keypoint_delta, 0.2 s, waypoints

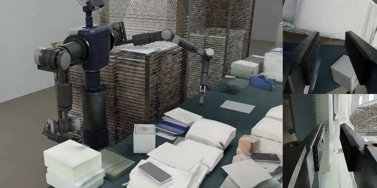R -313 922 1578, 87 4 -50, 3 -100 -4, 21. L 389 736 1852, -18 71 -68, -19 -70 -68, 32. Camera 951, 0 34 94, 100 0 0

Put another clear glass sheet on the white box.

R495502495500501499500492501 L500500500499497497501503503
